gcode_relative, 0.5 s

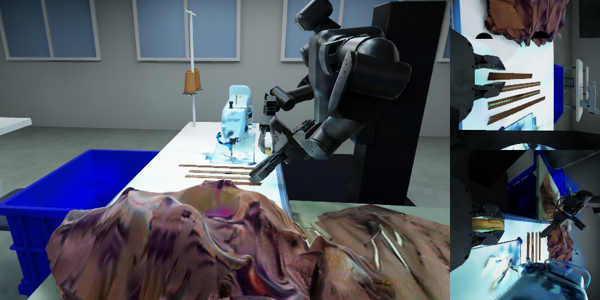R 205 -60 22, -2 80 -60, 100 2 -1, 32. L 267 252 27, 71 -1 -71, -1 -100 0, 36. Camera 266 1211 446, 10 -94 -32, -99 -10 0

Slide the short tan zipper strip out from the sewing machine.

T1 G91 G1 X6.9 Y45.3 Z1.6 A1.2 B0.0 C-1.3 S44.5
T2 G91 G1 X0.0 Y0.0 Z0.0 A0.0 B0.0 C0.0 S36.9
